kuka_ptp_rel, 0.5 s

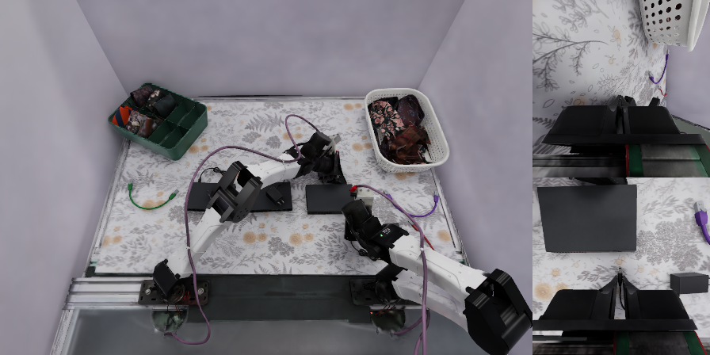R joints 36 51 16 -19 23 29, 195 -224 21, 67 1 -74, 0 -100 -2, 9. L joints -47 150 120 -11 26 -43, 366 -227 15, 15 -79 -59, -33 -60 73, 0. Camera -188 19 950, 52 2 -85, 0 -100 -2

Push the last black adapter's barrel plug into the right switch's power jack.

R: PTP_REL {A1 -2.27, A2 3.78, A3 0.42, A4 4.27, A5 -1.25, A6 -1.89}
R: GRIP(0.0)
L: PTP_REL {A1 -0.01, A2 0.15, A3 0.19, A4 -0.37, A5 -0.05, A6 0.33}
